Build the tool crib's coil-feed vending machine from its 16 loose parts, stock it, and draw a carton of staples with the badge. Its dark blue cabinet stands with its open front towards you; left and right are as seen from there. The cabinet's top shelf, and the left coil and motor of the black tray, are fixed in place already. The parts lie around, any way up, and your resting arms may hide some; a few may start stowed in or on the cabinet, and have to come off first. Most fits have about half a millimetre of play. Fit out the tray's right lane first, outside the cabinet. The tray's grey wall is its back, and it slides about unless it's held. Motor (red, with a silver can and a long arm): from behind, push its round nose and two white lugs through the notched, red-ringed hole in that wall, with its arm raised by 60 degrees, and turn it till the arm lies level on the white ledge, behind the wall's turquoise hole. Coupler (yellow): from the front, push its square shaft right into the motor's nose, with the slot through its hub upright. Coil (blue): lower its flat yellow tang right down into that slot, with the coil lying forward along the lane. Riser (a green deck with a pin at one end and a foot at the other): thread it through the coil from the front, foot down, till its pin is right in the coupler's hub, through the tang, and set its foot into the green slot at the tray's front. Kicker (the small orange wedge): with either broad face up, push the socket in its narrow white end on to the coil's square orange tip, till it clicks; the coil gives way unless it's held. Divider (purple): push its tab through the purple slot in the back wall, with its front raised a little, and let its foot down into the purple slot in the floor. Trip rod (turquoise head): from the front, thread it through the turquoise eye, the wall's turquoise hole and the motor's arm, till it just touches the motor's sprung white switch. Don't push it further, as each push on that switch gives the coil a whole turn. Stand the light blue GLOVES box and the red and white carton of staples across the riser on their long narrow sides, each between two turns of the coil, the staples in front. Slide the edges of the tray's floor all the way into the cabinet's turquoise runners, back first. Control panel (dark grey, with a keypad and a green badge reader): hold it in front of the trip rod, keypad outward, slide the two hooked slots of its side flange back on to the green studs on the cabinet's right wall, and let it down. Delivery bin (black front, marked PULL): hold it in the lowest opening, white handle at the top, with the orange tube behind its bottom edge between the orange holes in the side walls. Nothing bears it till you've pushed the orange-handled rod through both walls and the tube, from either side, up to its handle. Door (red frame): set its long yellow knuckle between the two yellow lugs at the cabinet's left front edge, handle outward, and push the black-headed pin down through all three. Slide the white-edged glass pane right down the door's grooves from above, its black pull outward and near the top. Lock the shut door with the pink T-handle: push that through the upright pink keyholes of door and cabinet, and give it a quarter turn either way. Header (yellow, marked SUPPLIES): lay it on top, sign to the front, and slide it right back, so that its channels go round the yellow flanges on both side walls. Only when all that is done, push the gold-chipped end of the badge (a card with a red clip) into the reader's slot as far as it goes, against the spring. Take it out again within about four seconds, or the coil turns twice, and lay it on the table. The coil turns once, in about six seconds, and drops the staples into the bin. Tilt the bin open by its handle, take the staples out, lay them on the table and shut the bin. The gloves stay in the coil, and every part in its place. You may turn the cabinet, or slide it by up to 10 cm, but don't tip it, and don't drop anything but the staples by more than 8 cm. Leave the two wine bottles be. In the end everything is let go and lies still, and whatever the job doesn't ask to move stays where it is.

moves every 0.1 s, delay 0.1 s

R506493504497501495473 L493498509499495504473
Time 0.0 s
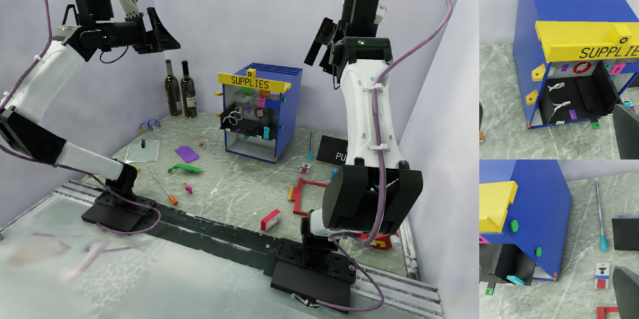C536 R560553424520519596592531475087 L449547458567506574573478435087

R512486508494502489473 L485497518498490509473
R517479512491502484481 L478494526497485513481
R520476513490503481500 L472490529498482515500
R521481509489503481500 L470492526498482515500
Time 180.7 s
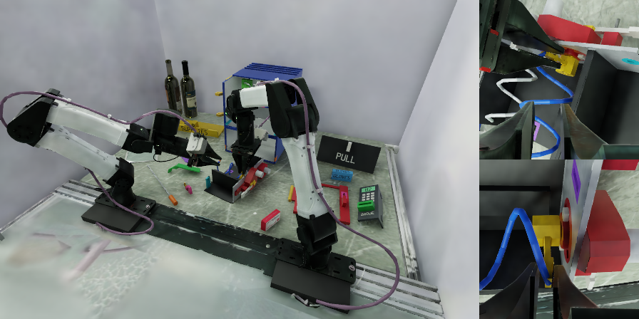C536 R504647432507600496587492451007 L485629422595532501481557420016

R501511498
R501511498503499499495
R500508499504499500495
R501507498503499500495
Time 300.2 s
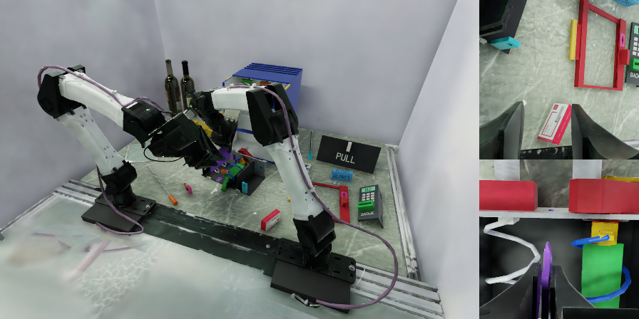C536 R492639458535577553585498447004 L486618410561545565570431482030

R504487501503501498497 L500532507527503520500
R501488500 L502531510527504520500
R499490500 L503530512527504520500
R498494499 L504529515527504520500
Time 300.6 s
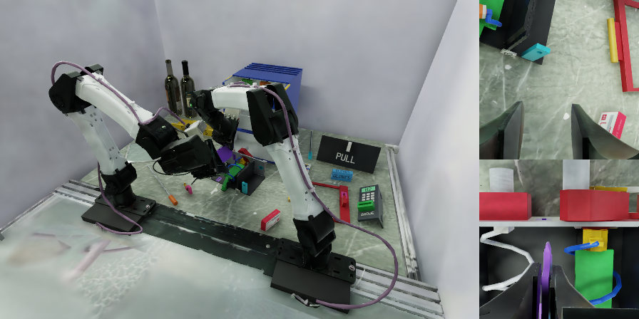C536 R494637459538575554584496446004 L489628409556542571580450466030

R498496498 L506528517527505519500
R498497499 L507528522527505519500
L508525524526504518500
L505516524521502514500
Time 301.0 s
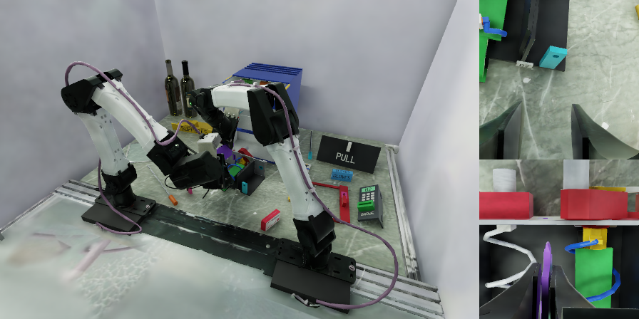C536 R493635458538574555584497446004 L493637411555537575583473452030

L504510523517501511500
R500502500 L501507522514500508500
R500502500 L500508523513499508500
R499502500 L497510522512499508500
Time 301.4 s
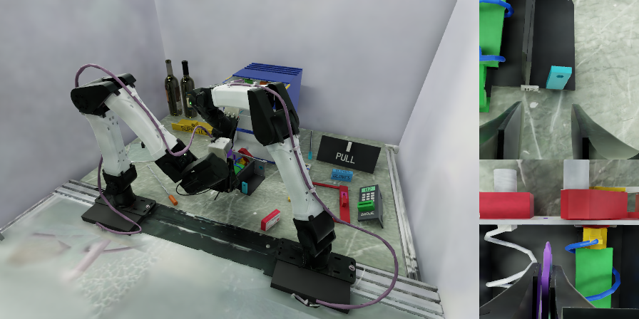C536 R493635458538574555584497446004 L497640415555532577583486446030

R499502500 L496509519510499508500
R500502500 L495508518509499507500
L495508516508499507500
L494510516508499507500
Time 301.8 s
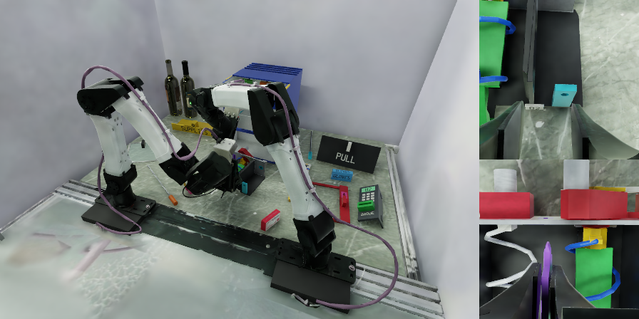C536 R493635458538574555584497446004 L499641419555529578583493445030

L493511515507499507500
L492510512506499506500
L491509510504499506500
L490508508503499505500
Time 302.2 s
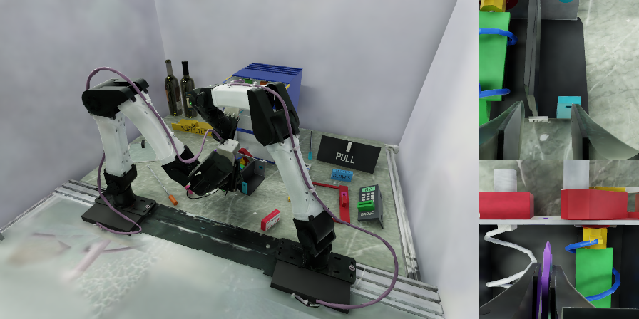C536 R493635458538574555584497446004 L500642421555527579583497444030

L489508507503499505500
L489509507503499505500
L489509507503499505500
L490508506502498504500
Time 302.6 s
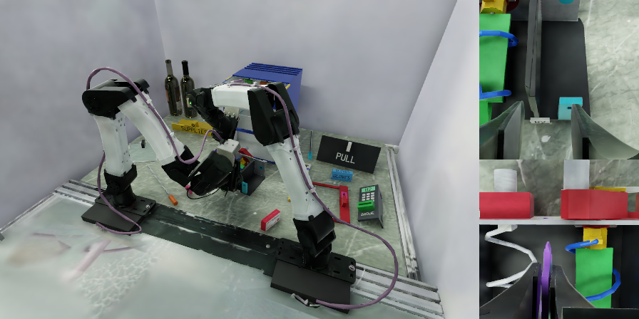C536 R493635458538574555584497446004 L500643421554527580583499444030

L494505505502498502500
L497502503
L497501502
L498499502
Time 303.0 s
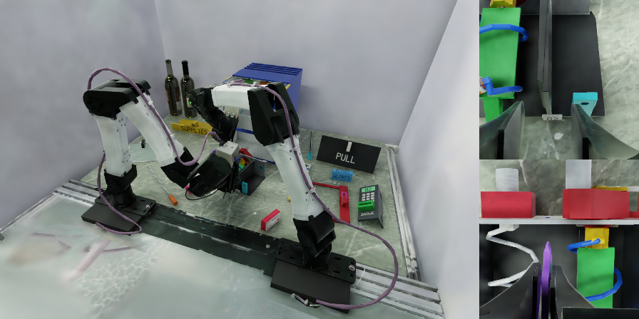C536 R493635458537575555584498446004 L498645422553527580583502444030

L499498501
hold
hold
hold
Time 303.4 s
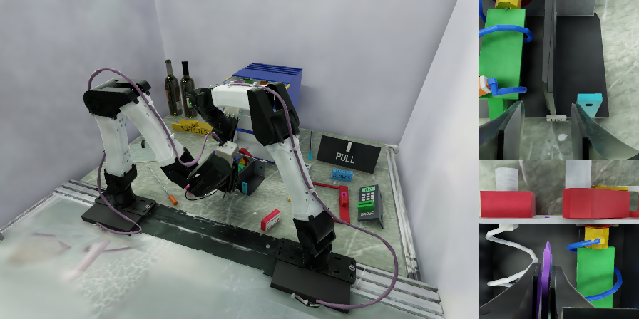C536 R493635458537575555584498446004 L498644423552527581584502445030

hold
hold
L504501505
L507502510499500499500
L509504513
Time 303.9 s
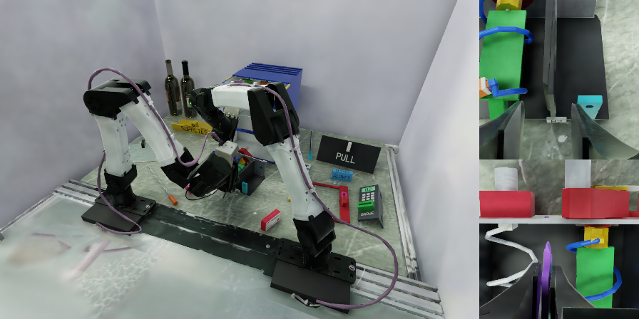C536 R493635458537575555584498446004 L498644423552526582584502446030

L510505512
L511505507498503500500
L511504504498504500500
L511504503498504500500
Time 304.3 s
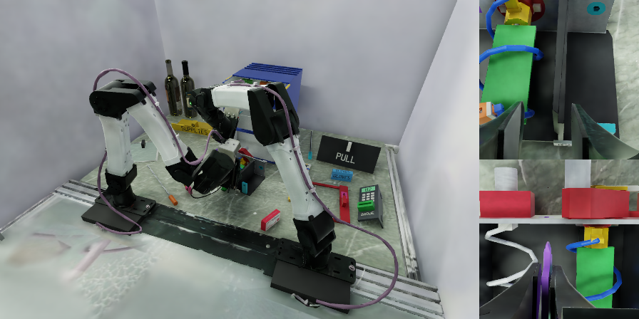C536 R493635458537575555584498446004 L499645428549525583586502449030

L511504502498505500500
L511504503498504500500
L510503501498504500500
L509503499498504500500
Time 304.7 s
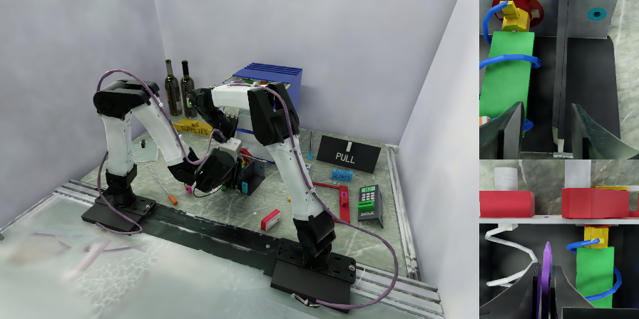C536 R493635458537575555584498446004 L500646431550525583586501449030

L508502497499504500500
L507502496499504500500
L507502496498504500500
L506501496498504500500
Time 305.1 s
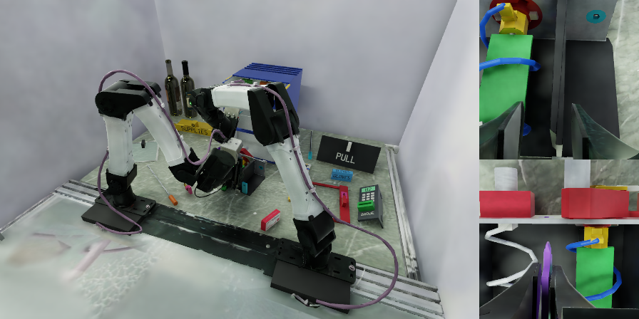C536 R493635458537575555584498446004 L501646431550525583585501448030

L505501497498503500500
L504500498
L503500499
L502499500
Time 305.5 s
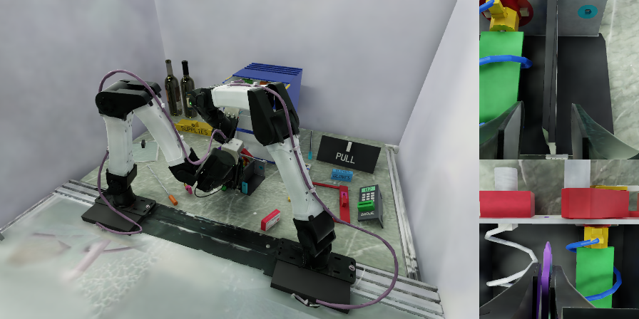C536 R493635458537575555584498446004 L502647430552527581584501446030

hold
hold
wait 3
L501498500
hold
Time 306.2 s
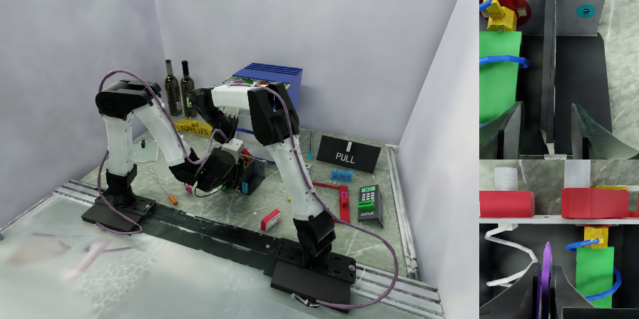C536 R493635458537575555584498446004 L502647430553527581584500445030

L500499500501500500470
L499500500501500500470
L499500500501500500481
L500500500500500500493
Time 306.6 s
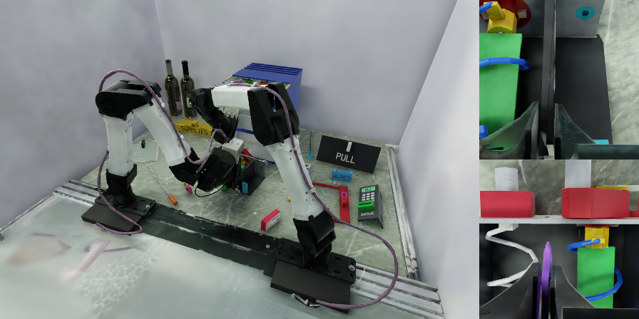C536 R493635458537575555584498446004 L502646430553527581584500445008

L500500500500500500493
L500500500500500500493
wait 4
L500502500
L500504500
L500504500
L499504500
L499504500
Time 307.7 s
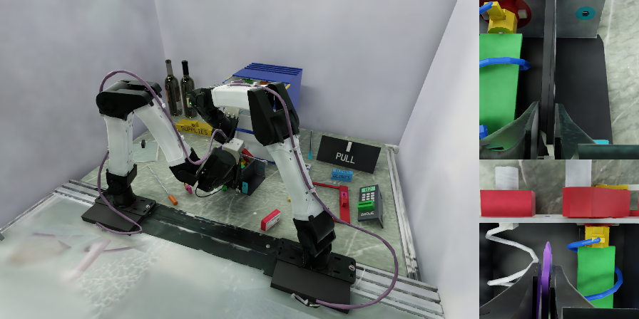C536 R493635458537575555584498446004 L503646430553526581584500445008

L499504499
L499504499
L499504499
L499504499
L499504499
L499504499
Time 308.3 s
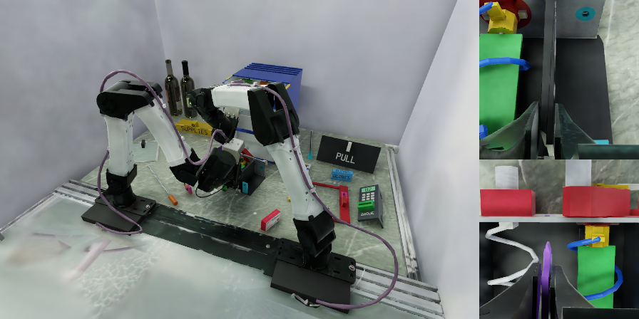C536 R493635458537575555584498446004 L503646430552526581584500446008

L499504499
L499504499
R500508500 L499504499
R499516501 L498504499
R499524501501500500497 L498504499
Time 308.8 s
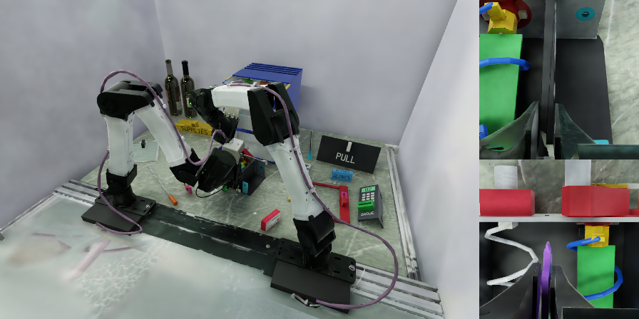C536 R493636458538575555584497446004 L503646430552526581584500446008

R498525504503500501497 L498504499
R497525505504500502497 L499504499
R496520507505500502497 L499504499
R495514508505500502497 L498504499
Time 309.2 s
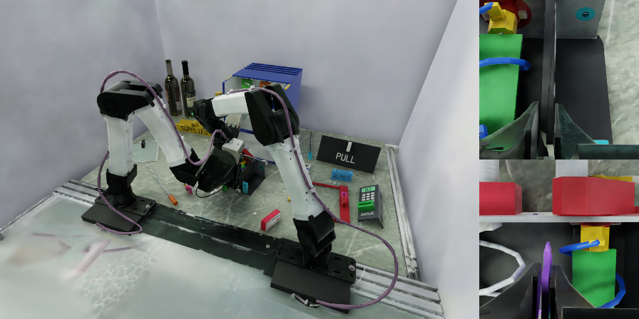C536 R494645457538575554584496446004 L503646430552526581584500446008

R495507508505500502497 L499503499
R496507507504500501497 L498504499
R497508505503500501497 L499504499
R498509505 L499504499
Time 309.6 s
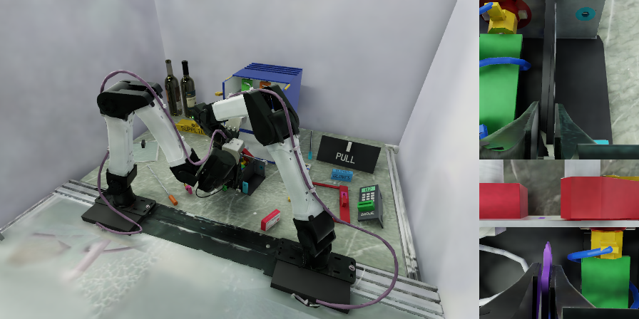C536 R494648458537574556584499446004 L503646430552526581584500446008

R498511504 L499504499
R498511504 L499503499
R499511503 L499504499
R499510503 L499503499
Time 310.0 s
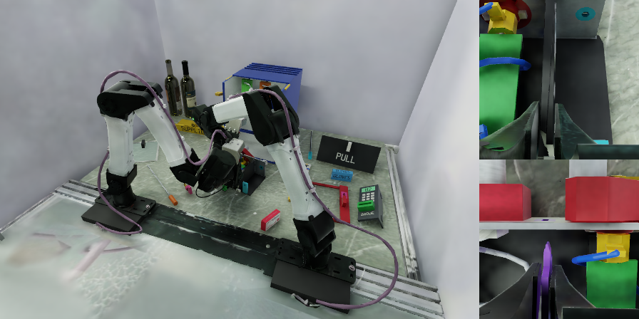C536 R493649458536574557584500446004 L503646430552526581584500446008

R500509502 L499504499
R500508502 L499504499
R500508502 L499504499
R500508502 L499504499
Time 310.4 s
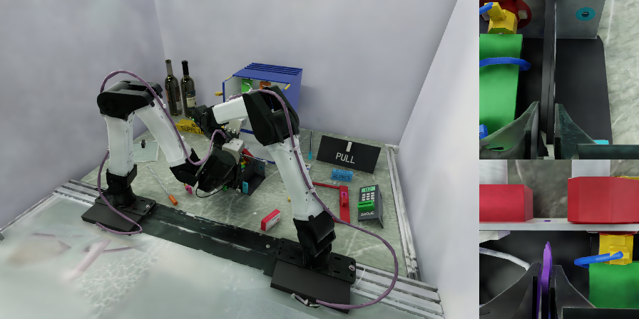C536 R493650459536574557584501446004 L503646430552526581584500446008

R500508501 L499503499
R500507501 L499503499
R501507501 L499504499
R501505500 L499503499
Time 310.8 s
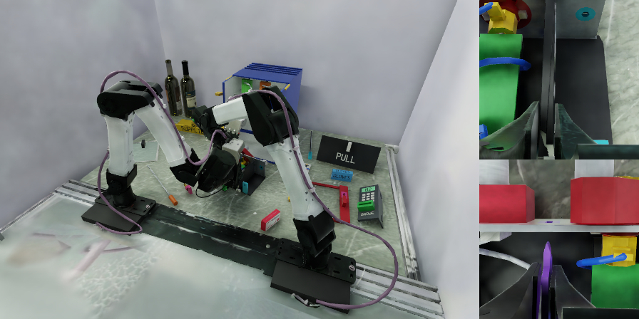C536 R493651459536574557584501446004 L503646430552526581584500446008

R501502500 L499503499
L499504499
L498504499
L498504499
R501499503499499499497 L499503499
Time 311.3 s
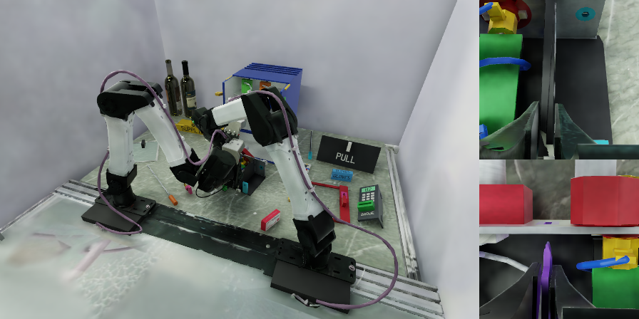C536 R493652459536574557584500446004 L503646430552526581584500446008

R502499505496498499497 L498504499
R502498507495498500497 L499503499
R501498506496498500497 L499504499
R501498504496499501497 L499504499
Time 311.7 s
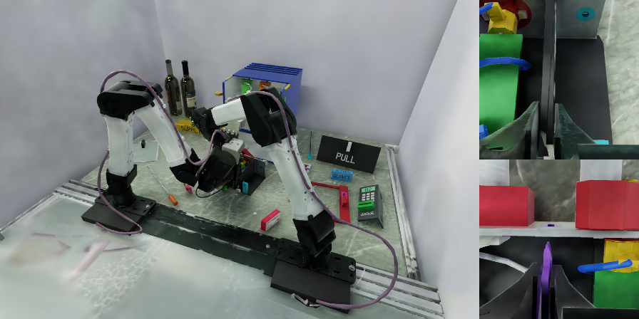C536 R493652460537574557585498448004 L503646430552526581584500446008

R501498502497500502497 L499504499
R500498501497500502497 L499503499
R500498501497500502497 L499504499
R500498501497500503497 L499503499
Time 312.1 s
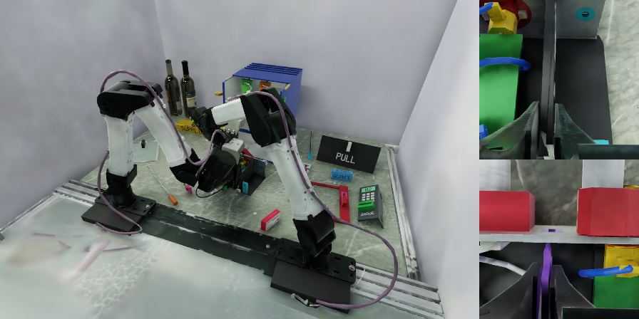C536 R493652460537574556585497448004 L503646430552526581584500446008

R499498501498500503497 L499504499
R498498500 L499504499
R497498500 L499504499
R497498499 L499503499
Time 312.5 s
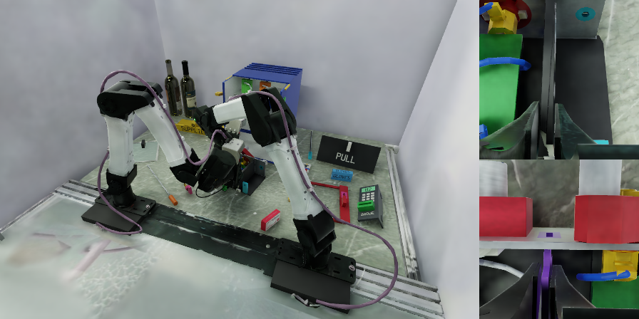C536 R494652460536576555585497448004 L503646430552526581584500446008

R498498500 L499504499
R499498500 L498504499
R499498500 L499503499
R499498500 L499503499
R499498500 L499504499
R499498500 L499503499
R499498500 L498504499
R499498501 L499503499
L499503499
L499504499
L499503499
L499503499
L499504499
L499503499
L499503499
R500498501 L499503499
R501497502 L499504499
R501497502 L499504499
R500497502 L499504499
R500497501 L499504499
R500497501 L499504499
R500497502 L499504499
R500497502 L499503499
R500497501 L499504499
R500497501 L498504499
R500497502 L498504499
R500497501 L499504499
R500497501 L499504499
R500498501 L499504499
R500498501 L499504499
R500498501 L498504499
L498504499
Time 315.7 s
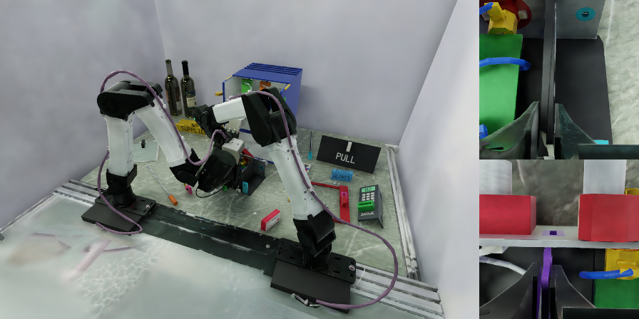C536 R493652461535576555585498448004 L503646430552526581584500446008

L499504499
L499504499
R503499500 L498504499
R504499501 L499504499
R505500502 L499504499
R506501502500501500497 L499504499
R506502502 L499504499
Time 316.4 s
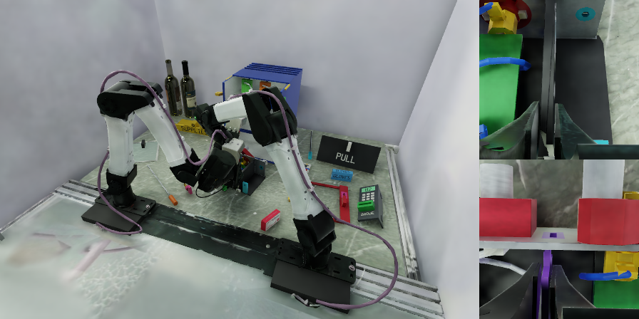C536 R493651461535576555586498448004 L503646430552526581584500446008

R505502502 L499504499
R506502501 L498504499
R506502502 L499504499
R505502502 L499504499
R505502501 L498504499
R505502501 L499503499
R505502501 L499503499
R505502501 L499503499
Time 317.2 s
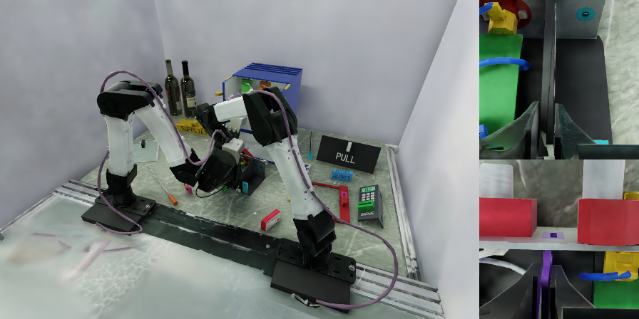C536 R493651461534577555586499448004 L503646430552526581584500446008

R505502501 L498503499
R505502501 L498503499
R505501501 L498503500
R505502501 L498503500
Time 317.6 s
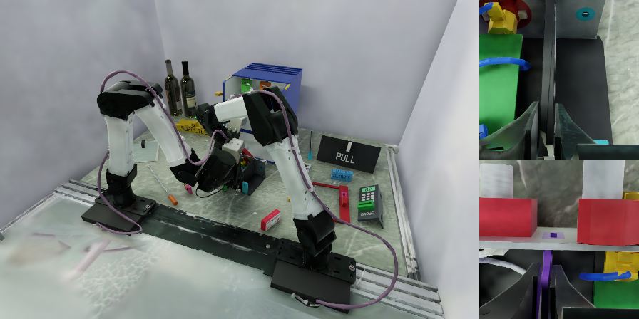C536 R493651461534576555586499448004 L503646430552526581584500446008

R505502501 L498503500
R503501499 L498503500
R502501498 L498503500
R502501498 L498503500
R503501498 L498503500
R503501498 L498503500
R502501498 L498503500
R502501498 L498503500
R502501499 L498503500
R502501498 L498503500
R502501498 L498503500
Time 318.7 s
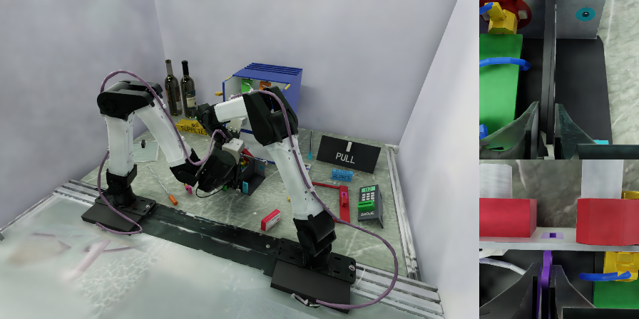C536 R493651461534576555585500448004 L503646430552526581584500446008

R502501499 L498503500
R502501499 L498503500
R502500498 L498503500
R502500499 L498503500
R502501499 L498503500
R502500499 L498503500
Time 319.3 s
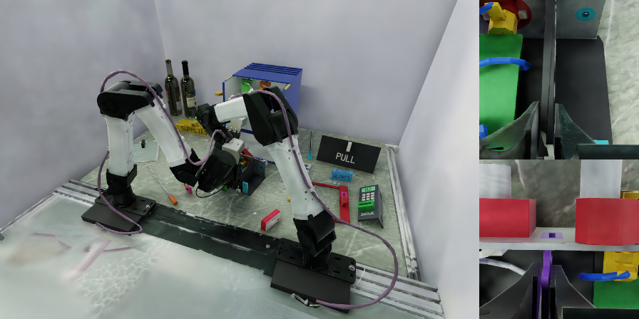C536 R494651461534576555585499447004 L503646430552526581584500446008

L498503500
L498503500
R497500500 L498503500
R497500500 L498503500
